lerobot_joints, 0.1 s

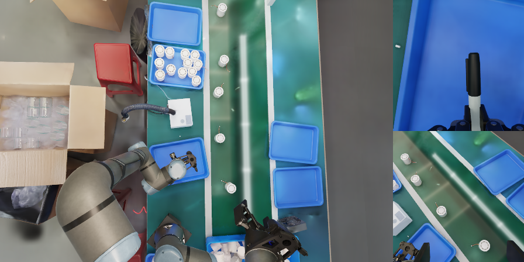R joints -71 -54 -111 -77 83 17, 376 -277 626, 49 3 -87, 0 -100 -3, 88. L joints -110 -115 -141 -15 90 7, 307 -29 105, 0 0 -100, -46 -89 0, 13. Camera 377 51 1242, 12 -5 -99, 62 -78 12
{"right_j1.pos": -71.4, "right_j2.pos": -53.5, "right_j3.pos": -111.1, "right_j4.pos": -77.1, "right_j5.pos": 82.6, "right_j6.pos": 16.7, "right_grip.pos": 100, "left_j1.pos": -110.5, "left_j2.pos": -114.8, "left_j3.pos": -140.6, "left_j4.pos": -14.6, "left_j5.pos": 90.1, "left_j6.pos": 6.8, "left_grip.pos": 15}

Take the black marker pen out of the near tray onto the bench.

{"right_j1.pos": -71.4, "right_j2.pos": -53.5, "right_j3.pos": -111.1, "right_j4.pos": -77.1, "right_j5.pos": 82.6, "right_j6.pos": 16.7, "right_grip.pos": 100, "left_j1.pos": -116.1, "left_j2.pos": -117.1, "left_j3.pos": -138.6, "left_j4.pos": -14.4, "left_j5.pos": 90.1, "left_j6.pos": 8.8, "left_grip.pos": 0}
